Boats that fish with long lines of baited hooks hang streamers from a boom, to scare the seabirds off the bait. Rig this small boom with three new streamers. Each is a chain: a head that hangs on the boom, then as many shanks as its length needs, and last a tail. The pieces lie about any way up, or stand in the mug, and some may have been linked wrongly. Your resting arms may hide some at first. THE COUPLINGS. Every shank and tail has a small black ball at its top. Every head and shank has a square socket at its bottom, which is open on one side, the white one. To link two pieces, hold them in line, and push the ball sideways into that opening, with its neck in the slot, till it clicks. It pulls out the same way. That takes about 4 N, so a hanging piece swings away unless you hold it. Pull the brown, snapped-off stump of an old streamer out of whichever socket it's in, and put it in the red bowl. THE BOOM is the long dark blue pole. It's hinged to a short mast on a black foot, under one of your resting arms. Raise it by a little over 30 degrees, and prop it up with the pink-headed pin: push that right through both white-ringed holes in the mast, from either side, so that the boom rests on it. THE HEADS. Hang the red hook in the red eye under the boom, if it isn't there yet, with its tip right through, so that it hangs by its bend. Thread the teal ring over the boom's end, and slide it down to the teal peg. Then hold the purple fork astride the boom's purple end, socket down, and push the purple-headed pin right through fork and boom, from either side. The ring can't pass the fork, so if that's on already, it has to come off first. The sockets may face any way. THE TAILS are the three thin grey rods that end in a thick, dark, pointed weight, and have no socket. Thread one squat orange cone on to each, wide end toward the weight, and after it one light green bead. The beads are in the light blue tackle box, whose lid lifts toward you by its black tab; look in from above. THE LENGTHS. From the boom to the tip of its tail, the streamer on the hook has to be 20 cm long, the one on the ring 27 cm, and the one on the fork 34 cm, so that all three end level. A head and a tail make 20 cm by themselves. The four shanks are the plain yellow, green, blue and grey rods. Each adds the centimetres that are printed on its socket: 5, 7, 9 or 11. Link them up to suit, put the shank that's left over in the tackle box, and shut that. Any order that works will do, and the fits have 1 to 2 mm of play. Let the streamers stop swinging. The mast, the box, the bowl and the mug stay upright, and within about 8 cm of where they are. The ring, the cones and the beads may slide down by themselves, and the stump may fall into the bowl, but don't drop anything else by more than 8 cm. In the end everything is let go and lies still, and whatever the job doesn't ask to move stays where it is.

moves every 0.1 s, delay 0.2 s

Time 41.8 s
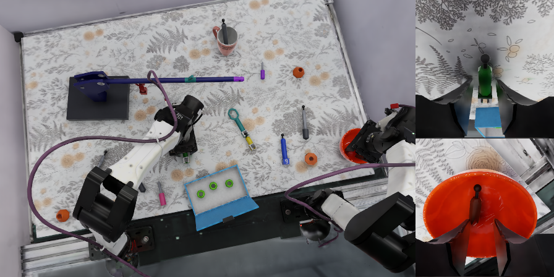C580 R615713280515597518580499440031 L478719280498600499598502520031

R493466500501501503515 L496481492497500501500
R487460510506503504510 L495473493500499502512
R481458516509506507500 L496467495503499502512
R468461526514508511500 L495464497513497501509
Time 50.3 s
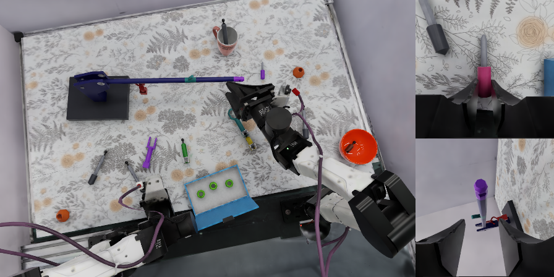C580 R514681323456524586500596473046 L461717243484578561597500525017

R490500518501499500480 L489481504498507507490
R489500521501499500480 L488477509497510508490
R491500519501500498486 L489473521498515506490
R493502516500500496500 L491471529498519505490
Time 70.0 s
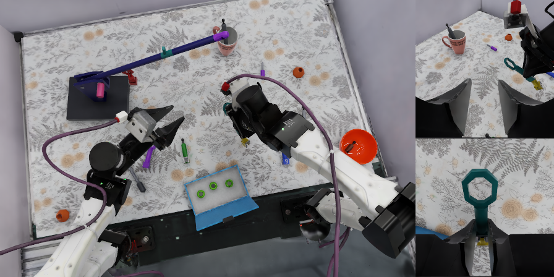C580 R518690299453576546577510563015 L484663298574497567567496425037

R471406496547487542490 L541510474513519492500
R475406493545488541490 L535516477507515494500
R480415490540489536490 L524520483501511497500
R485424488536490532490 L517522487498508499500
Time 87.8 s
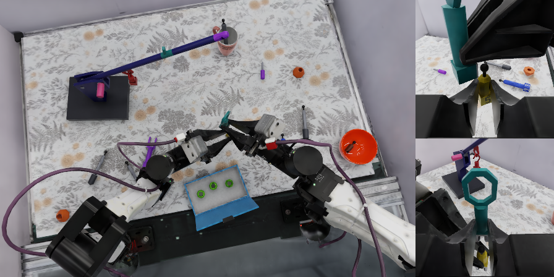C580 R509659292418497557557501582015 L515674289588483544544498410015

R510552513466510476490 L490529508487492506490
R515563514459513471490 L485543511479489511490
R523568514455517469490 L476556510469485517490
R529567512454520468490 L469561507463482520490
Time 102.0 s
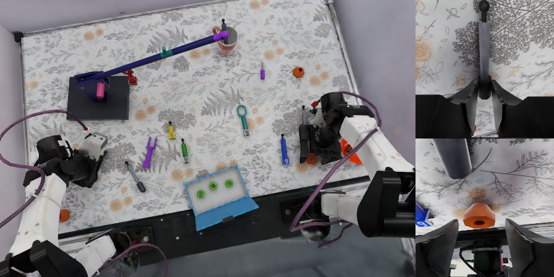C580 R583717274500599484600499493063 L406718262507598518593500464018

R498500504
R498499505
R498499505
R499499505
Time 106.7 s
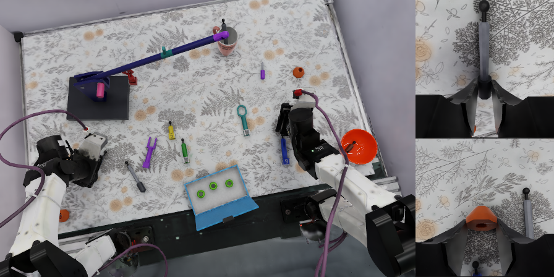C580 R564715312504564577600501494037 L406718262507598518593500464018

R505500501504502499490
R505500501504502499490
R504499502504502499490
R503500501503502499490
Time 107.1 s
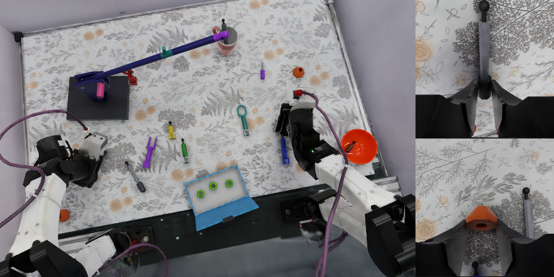C580 R565715312504563577600501494037 L406718262507598518593500464018

R502500500
hold
hold
hold
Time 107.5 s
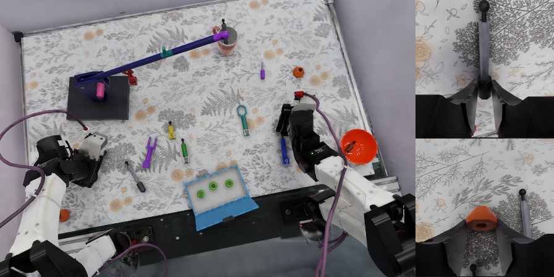C580 R566715312506561579600500492037 L406718262507598518593500464018

hold
hold
R500502499499500500525
R500503499499500500525
R500502499499500500524
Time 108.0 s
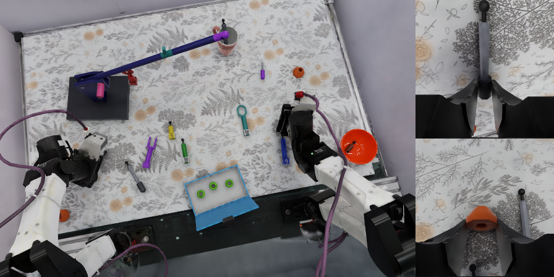C580 R566715312507561579600500492037 L406718262507598518593500464018

R500501500
hold
R500500500
R501504494495500500500
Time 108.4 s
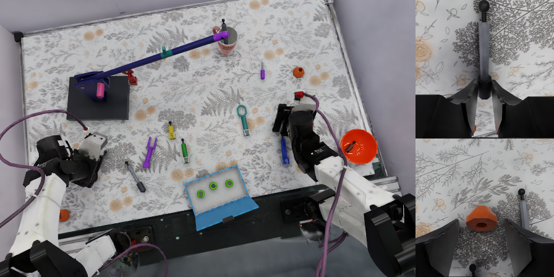C580 R566715312507561579600500492061 L406718262507598518593500464018

R502508488489499500500
R502513478478498499500
R502515470468497500500
R500508471462497501500
R500504471458498503500
R499499475457499504500
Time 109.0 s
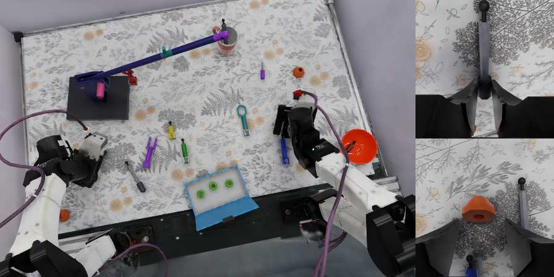C580 R567717308507575566600497493061 L406718262507598518593500464018

R498495477457499505500
R498494479457500505500
R498493478457500505500
R499494479457499505500
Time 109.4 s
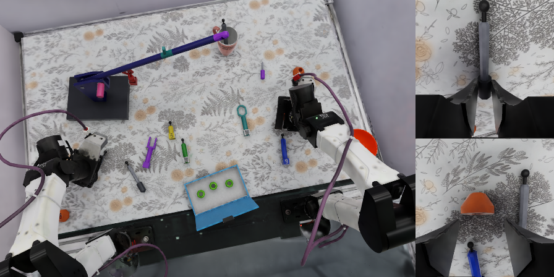C580 R566716307505593536600497492061 L406718262507598518593500464018

R499493480458499505500
R499495487465500505500
R499497493471500505500
R499498498480501504500
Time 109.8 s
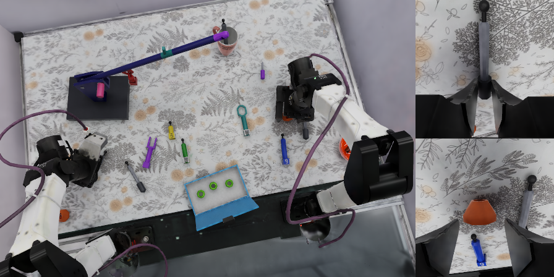C580 R566717309503600504600497492061 L406718262507598518593500464018

R499498503486501504500
R499496499491501504500
R499494496493500503500
R500492492494500503500
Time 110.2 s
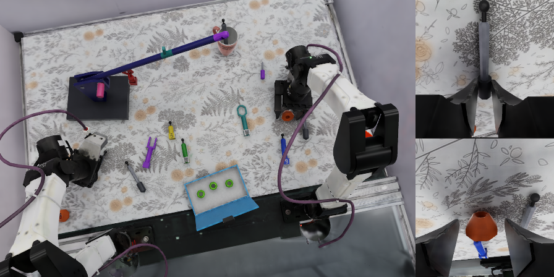C580 R566719312502600492600497492061 L406718262507598518593500464018

R500492492494500503500
R500492493494500503500
R499492493494501503500
R500493494495501503500
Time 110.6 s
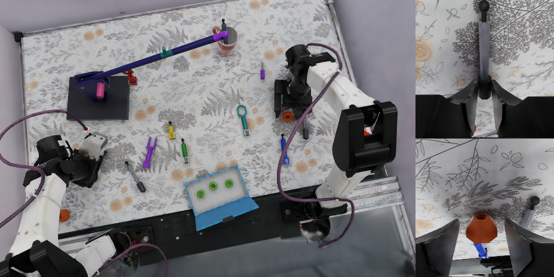C580 R566719312502600491600498492061 L406718262507598518593500464018

R500496493495500502500
R500499493496500501500
R500500496
hold
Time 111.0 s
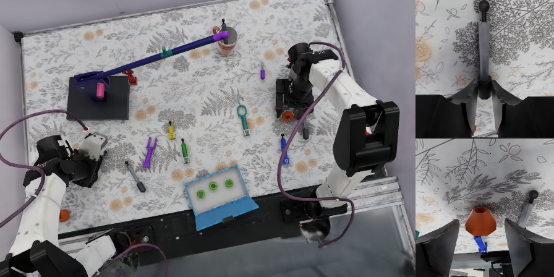C580 R566717311499599487600499491061 L406718262507598518593500464018

hold
R500500502
R500500502
R500500502
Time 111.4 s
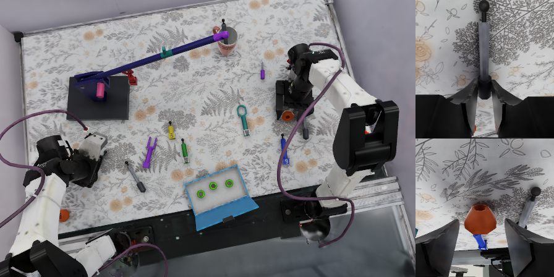C580 R566717310499599486600500491061 L406718262507598518593500464018

R500500502
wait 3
R499501502
R499502503
R499502503501500500460
R499502502501500500460
R499502502501500500460
R499501502501500500463
R499501502501500500463
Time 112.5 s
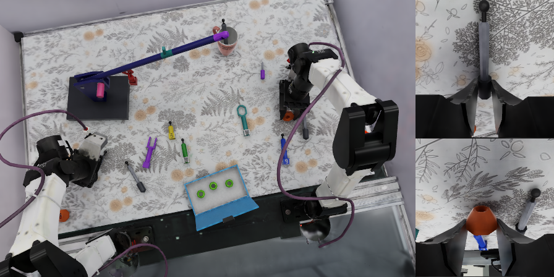C580 R566718310499599486600500491038 L406718262507598518593500464018

R499501501501500500463
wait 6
R500499498499500500490 L501498498
R501496496 L502496496498500499490
R499490495 L507490495499501497490
R497484494499499501490 L512485496500501495490
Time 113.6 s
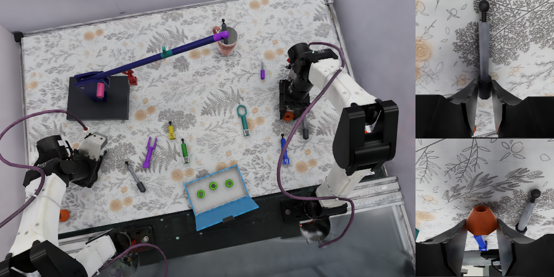C580 R566718311499599486600500491038 L406718262507598517593499464018

R488474497505497505490 L524475504508502489490
R479464501511496510490 L534467512515503484490
R463449505522493516490 L550455526527505478490
R450441507532491522490 L562447537536506473490
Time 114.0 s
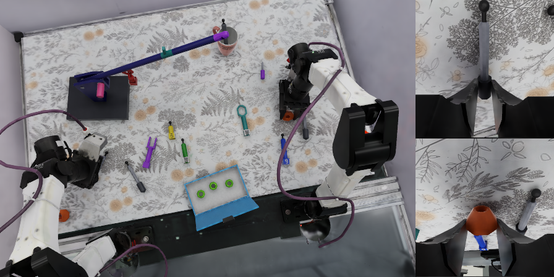C580 R565716311498599488600501492038 L409714262512597520593495463018

R440436501538488525490 L570440543543507470490
R434435496541486527490 L573437545547507469490
R431432494544485528490 L571439539546508470490
R429430494545485529490 L568438537546508472490
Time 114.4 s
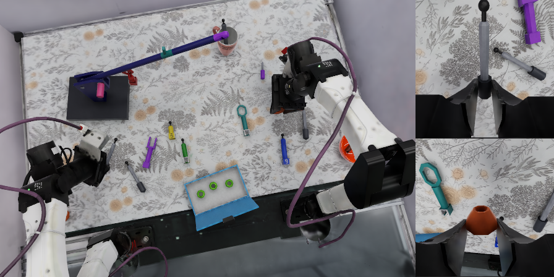C580 R549698311477595521597521509038 L427696272536576554588491454018

R429426494547485530490 L561439532544508474490
R429421495549485531490 L556440528542508476490
R432418492550485532490 L549443523539508478490
R434413491551486533490 L544443519537507480490
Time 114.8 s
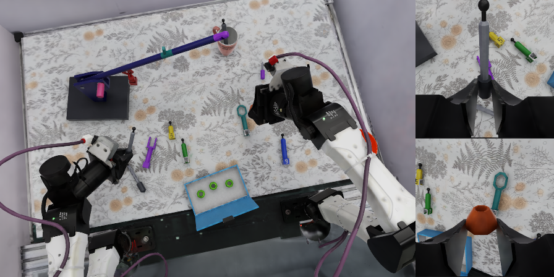C580 R527679305448569550585535540038 L447684279556540573581491442018

R439411488551486534490 L539444514536506482490
R443408485550487535490 L536444511536505482490
R448410482549487534490 L531447509535503482490
R453409478549487534490 L527450508533502482490
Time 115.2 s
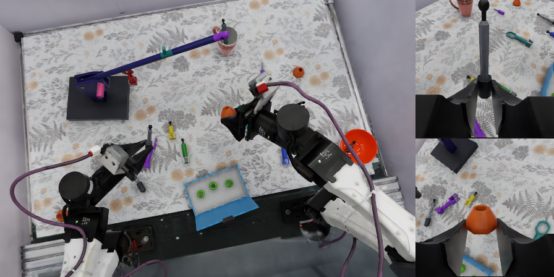C580 R506661298422527557563533570038 L462673282569508572572497431018

R458417477546488533490 L523457506528501483490
R462430476542489530490 L520460504526500483490
R468451479534490524490 L516473503518500486490
R473466481528491520490 L513483502513499488490
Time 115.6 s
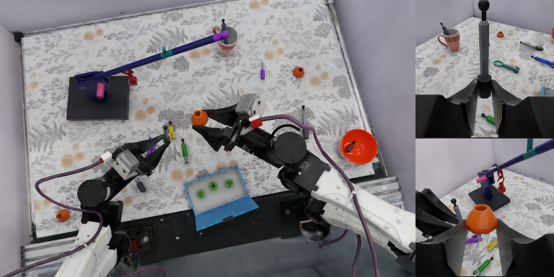C580 R489643290412485545543516589038 L474669285574488566566500425018

R481482487519494513490 L508491502508498492490
R485495491512496508490 L505498502504498494490
R492501494507498504490 L500497501502497495490
R496503496505499503490 L497496501502496496490
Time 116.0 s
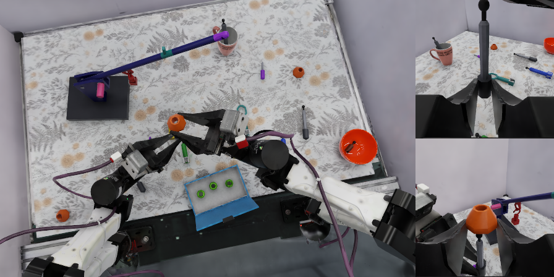C580 R480641287411468534534504594038 L480670286576481562563500422018

R499501497504499502490 L495494501502496496490
R501499498503500502490 L495493501503496496490
R502498498503500502490 L494493501503496496490
R503498498503500502490 L494494501503496496490
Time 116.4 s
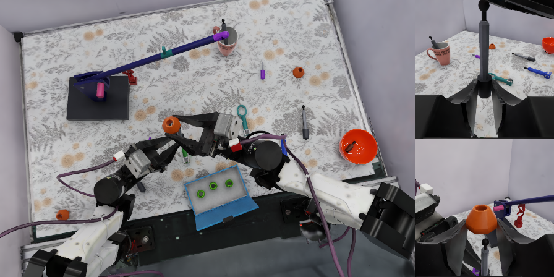C580 R478642287411467532533503594038 L480670286577481561563500422018

R503498498503500502490 L494494501502496496490
R503499498503500501490 L495495500502497497490
R502499498 L497496500502497498490
L498497500
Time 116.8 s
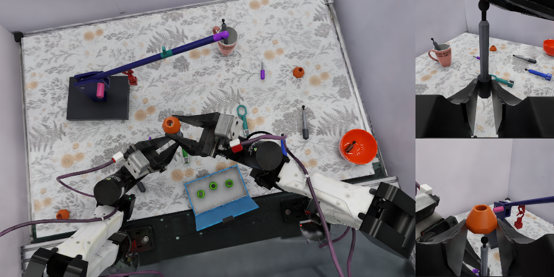C580 R478642286411466532533502594038 L480670286575478563564499423018

hold
hold
hold
hold
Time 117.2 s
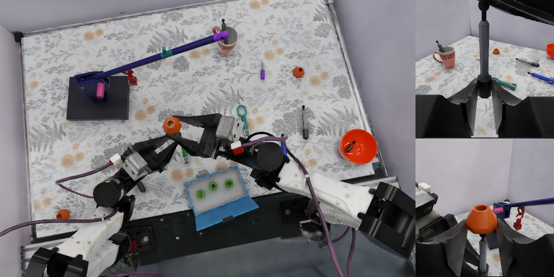C580 R478641286412465531533500594038 L479668286573476564566500425018

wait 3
R501500500
R502500500500500501490
R503501500
R503502500
R503501501
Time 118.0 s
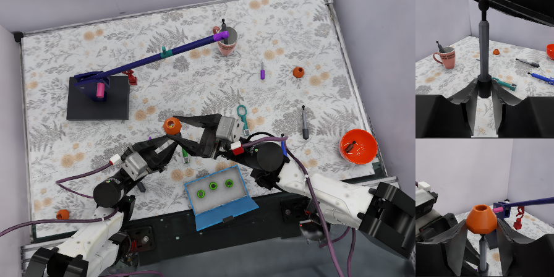C580 R479642286411466531533500594038 L479669286573476564566500425018

R502502501
R501504502
R500506503
R499508503
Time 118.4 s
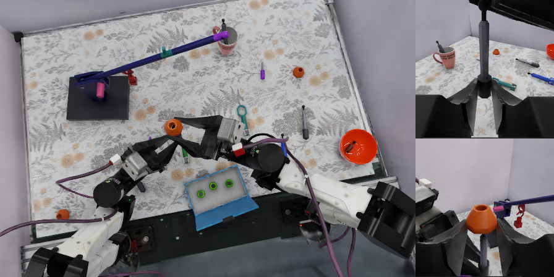C580 R479643285412465531533500594038 L479669286573476564566500425018

R499506503
R500503503
R500501503
R500501503
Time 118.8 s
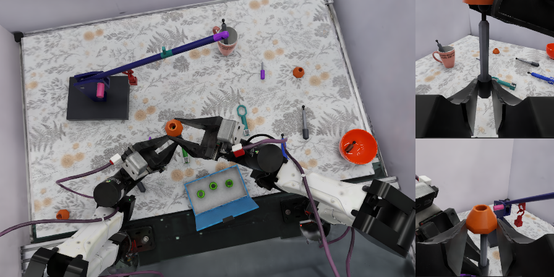C580 R479645285412465531533500594038 L479669286573477564566499425018

R500502503
R500502503
R500502503
R500502503
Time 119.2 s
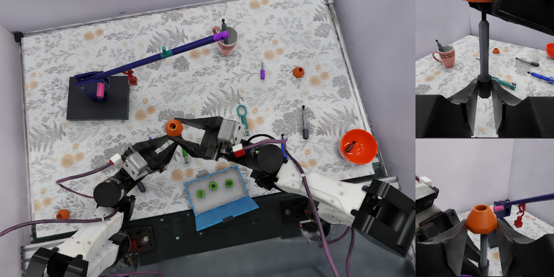C580 R479644285412464530533500594038 L479669286573477564566499425018

R501501502
hold
hold
hold
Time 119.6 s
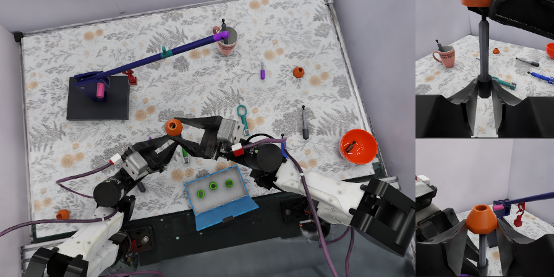C580 R479645286412464531533500594038 L479669286573477564566499425018

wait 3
R501500500501500502490
R501500499
R501503500
R501506500
R500508500
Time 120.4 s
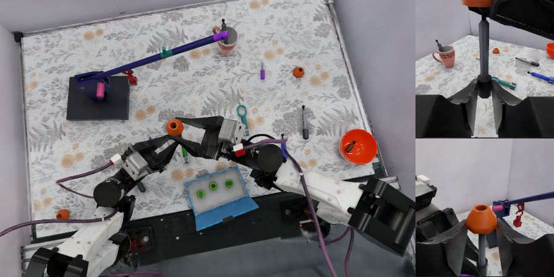C580 R479645286412463531533500594038 L479669286573477564565500424018

R499511500
R499509501
R499508501 L499498501
R499506500 L499498501
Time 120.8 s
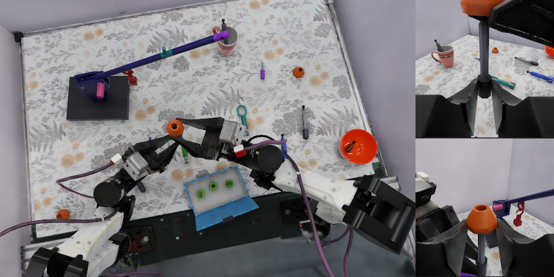C580 R479648286412463531533500594038 L479669286574477563565500424018

R499506500 L499498501
R498509500499500499490
R498509500
R499506500
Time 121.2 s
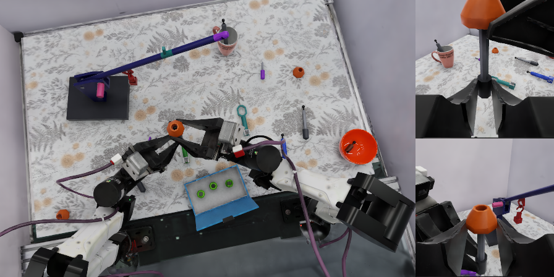C580 R479650286412463531533500594038 L479669286574477563565500424018

R499504500
R499503500
R499502500
R499502500
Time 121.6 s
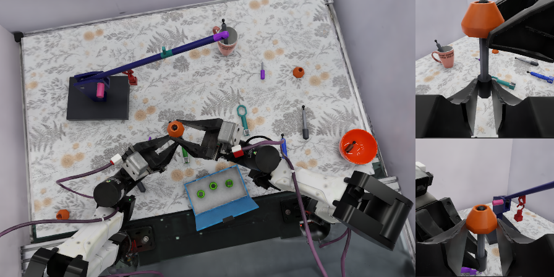C580 R479651286412463531533500594038 L479669286574477563565500424018

R499502500
R499502500
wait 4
R499502500500500499514
R499503500499500499514
R500502500500500500514
R500500500
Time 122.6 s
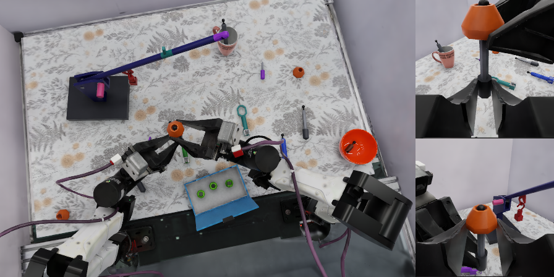C580 R479651286412464531533500594049 L479669286574477564565500424018

R502498500
R505495499
R508505494500498496500
R510514490499495491500
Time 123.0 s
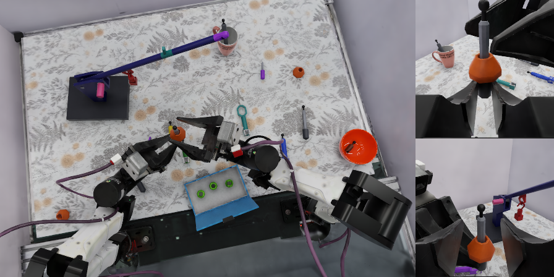C580 R479652286412464531533500594051 L479669286574477564565500424018

R516531482499491481486
R520544477498487473486
R528558471498484465489
R532569467498481459500
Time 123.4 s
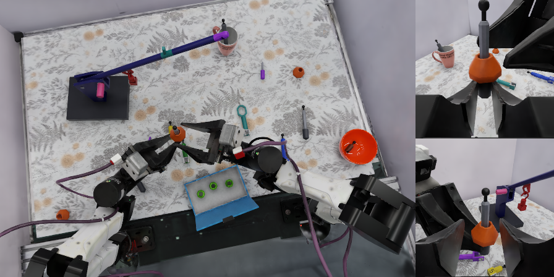C580 R483658283407475527528499596038 L479669286574477564565500424018

R538573465498480456500
R541575464498480455500
R546574463498480454500
R548569462499479455500
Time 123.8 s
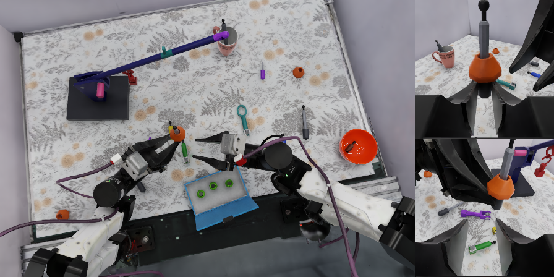C580 R492672276401508514513492599037 L479669286574477564565500424018

R550561464500479454500
R550551466502478455500
R545543468503479458500
R541540469502479460500
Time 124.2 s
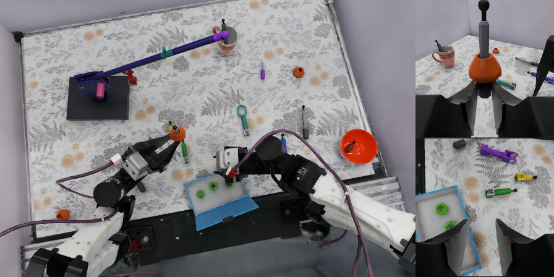C580 R505692267413549499494491599037 L479669286574477564565500424018

R531534473501482466500
R522525479501485473500
R512513485500489482500
R503504488500491489500
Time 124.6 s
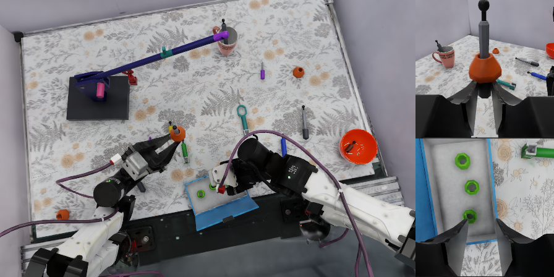C580 R513704258437576485473497596037 L479669286574477564565500424018

R500498493499494495500
R499494496499496498500
R499492498499497500500
R499491498
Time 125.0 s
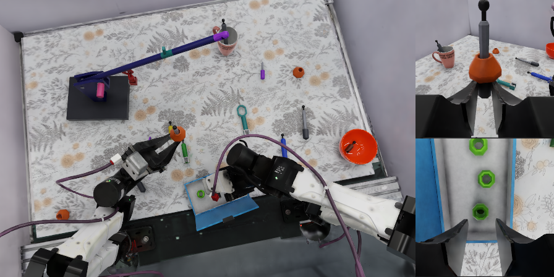C580 R514707256445582482467499595037 L479669286574477564565500424018

R499491498
R499491498
R499492498
R499495498
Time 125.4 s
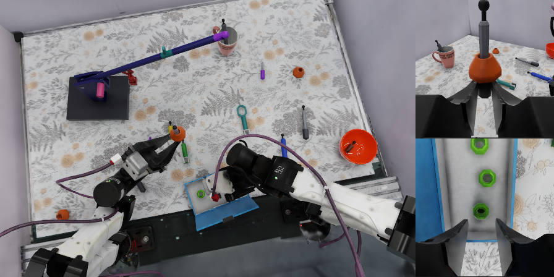C580 R514706256446582481466499594037 L479669286574477564565500424018

R500497497
R500499498
hold
hold
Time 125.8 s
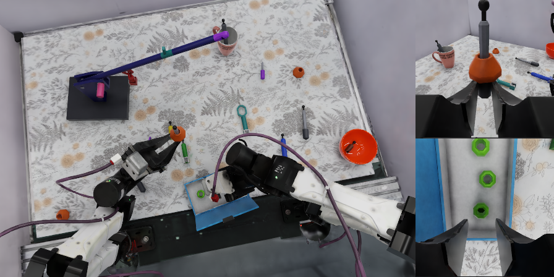C580 R514705256446582480465500594037 L479669286574477564565500424018

hold
hold
hold
R497500502
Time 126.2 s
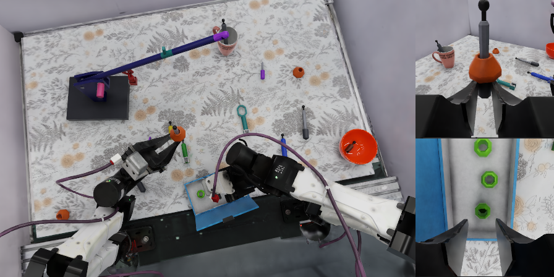C580 R514705255446581479465500594037 L479669286574477564565500424018

R496501502501501502500
R493505504502502503500
R490508505503502504500
R491515504502502503500
R496523501
R503529498
R507530496499502497500
